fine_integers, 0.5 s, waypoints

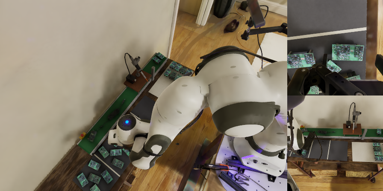R 493 292 58, 1 9 -100, -98 22 1, 82. Camera 311 430 993, 27 -43 -86, -85 -53 0
49342,29184,5769,-19244,23987,924,8217

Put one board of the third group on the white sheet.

49833,29496,4666,-19203,24072,875,8200
